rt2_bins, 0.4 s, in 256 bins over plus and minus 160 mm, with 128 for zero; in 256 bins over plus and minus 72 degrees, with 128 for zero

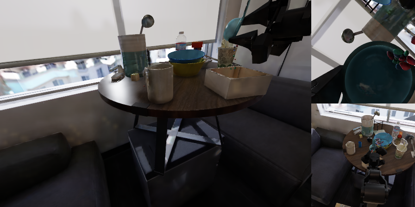R 407 55 179, 99 14 -6, -15 73 -66, 55. Camera 201 488 175, 74 -48 -47, -57 -82 -6

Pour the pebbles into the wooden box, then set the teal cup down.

0 130 128 141 153 115 127 128
